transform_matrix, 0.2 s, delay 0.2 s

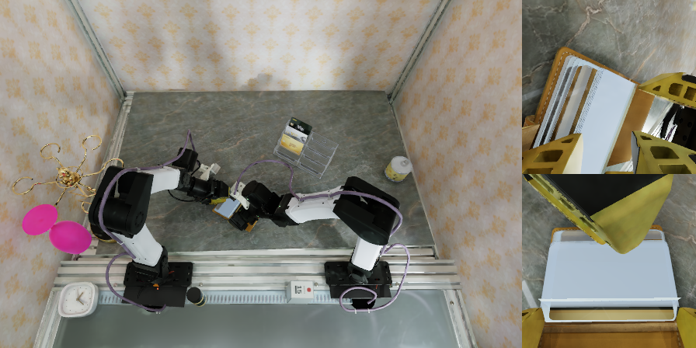R 212 63 28, 36 56 -74, 84 -54 -1, 85. L 242 106 38, -2 -78 -62, 2 -62 78, 27. Camera -189 15 960, 49 -2 -87, -1 -100 2
right matrix: 0.408 0.839 0.360 0.212 0.622 -0.544 0.562 0.063 0.668 -0.006 -0.744 0.028; gripper: 0.085
left matrix: 1.000 0.017 -0.019 0.242 -0.004 -0.624 -0.781 0.106 -0.025 0.781 -0.624 0.038; gripper: 0.027

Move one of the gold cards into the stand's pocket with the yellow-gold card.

right matrix: 0.415 0.839 0.352 0.209 0.635 -0.544 0.549 0.057 0.652 -0.005 -0.758 0.026; gripper: 0.082
left matrix: 0.999 0.028 -0.029 0.236 -0.004 -0.646 -0.764 0.108 -0.040 0.763 -0.645 0.030; gripper: 0.028
